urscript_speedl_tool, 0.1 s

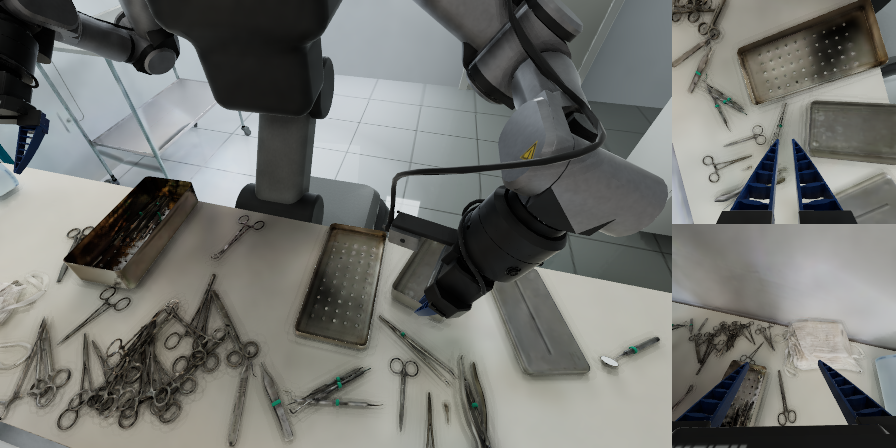R -549 305 435, 1 59 -81, -100 -3 -3, 101. L 136 452 276, -34 93 10, 47 8 88, 18. Camera 536, 0 71 71, 100 0 0

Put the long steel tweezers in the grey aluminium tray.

speedl(in_tool([0.000, 0.000, 0.000, 0.00, 0.00, 0.00]), a=5) # right
rq_move(0) # right
speedl(in_tool([-0.017, -0.047, 0.044, -0.29, -0.22, 0.49]), a=5) # left
rq_move(211) # left
